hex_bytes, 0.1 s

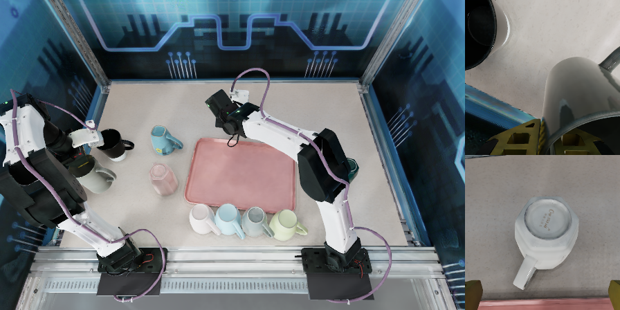R 18 720 560, 12 72 68, 99 -2 -14, 93. L -462 696 385, 12 99 4, 51 -3 -86, 7. Camera 850, -1 87 50, 100 1 0

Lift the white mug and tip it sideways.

7FB7FF8388008008000037FB7F283281E80D81CFFF
